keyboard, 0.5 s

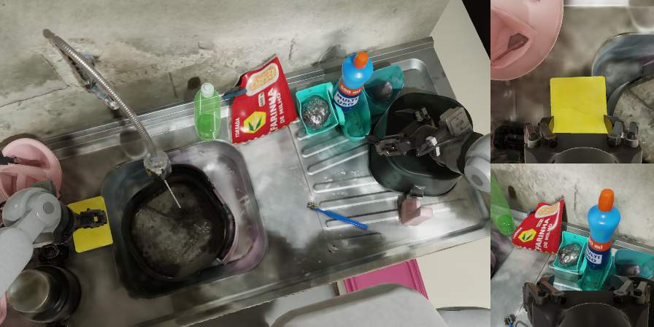R 293 1022 396, -39 77 50, 79 1 61, 89. L -367 1191 209, 4 99 13, 96 -7 25, 75. Camera 1238, 0 96 29, 100 0 0

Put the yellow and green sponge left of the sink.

L> a8 f25 w2 z14
